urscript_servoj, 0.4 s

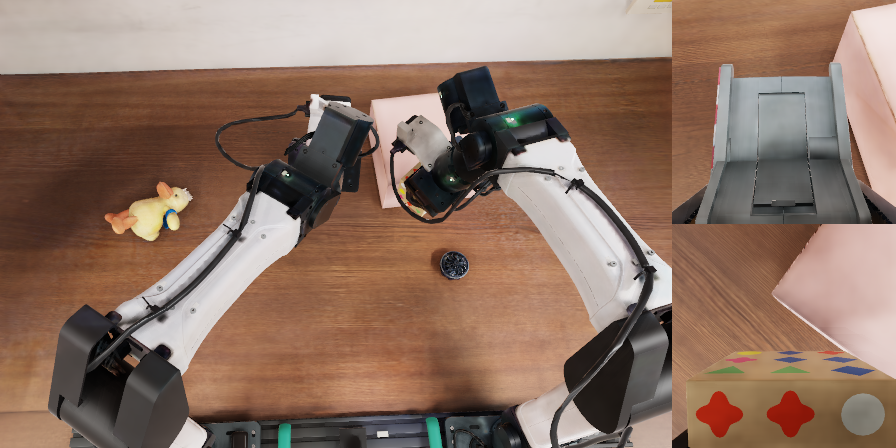R joints 15 102 89 -60 -9 -27, 371 -124 162, 23 23 -94, 67 -74 -1, 55. L joints -35 102 82 -29 -19 -20, 425 25 183, 69 -8 -72, -12 -99 -1, 53. Camera 68 27 788, 37 -1 -93, -4 -100 0
servoj([0.2597, 1.7834, 1.5470, -1.0523, -0.1605, -0.4631]) # right
rq_move(104) # right
servoj([-0.6080, 1.7822, 1.4243, -0.4992, -0.3329, -0.3412]) # left
rq_move(110) # left

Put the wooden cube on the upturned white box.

servoj([0.1750, 1.9475, 1.8111, -1.1103, -0.1422, -0.3864]) # right
rq_move(217) # right
servoj([-0.6100, 1.7855, 1.4233, -0.4997, -0.3318, -0.3402]) # left
rq_move(221) # left
